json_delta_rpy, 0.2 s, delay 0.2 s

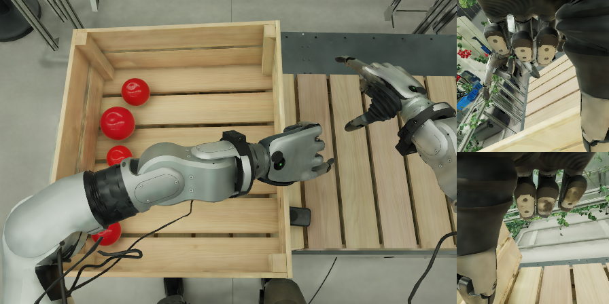R 358 -273 469, 15 37 -92, -98 -3 -17, 93, tips -19 -53 135, -20 -170 125, 3 -89 86, 15 -88 85, 32 -94 83. L 272 -149 493, 40 -14 -90, -15 -98 9, 93, tips -9 50 135, -13 165 126, 9 87 86, 22 90 85, 38 96 78. Camera 138 -24 986, 29 -7 -95, -15 -99 3

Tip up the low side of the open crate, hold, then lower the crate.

{"left": {"position": {"x": 0.5, "y": -0.3, "z": -12.2}, "rotation": {"roll": 0.2, "pitch": -0.2, "yaw": 0.0}, "grip": 0.64}}
